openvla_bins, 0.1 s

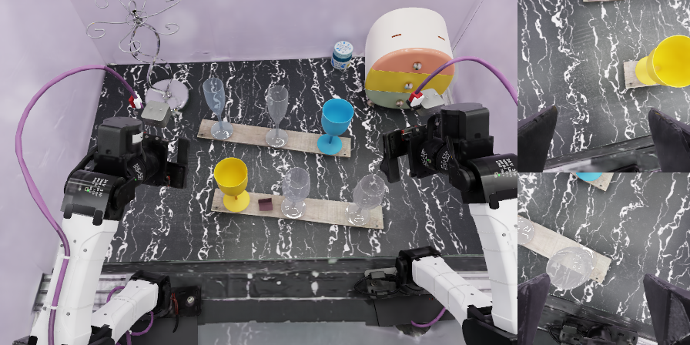R 305 -30 787, -21 -27 94, 95 -28 13, 90. L -198 -18 792, 18 -33 93, 97 19 -13, 90. Camera 962, -3 -47 -88

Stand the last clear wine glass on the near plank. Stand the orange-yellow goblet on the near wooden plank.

129 124 128 128 130 129 254 122 126 126 128 126 124 255
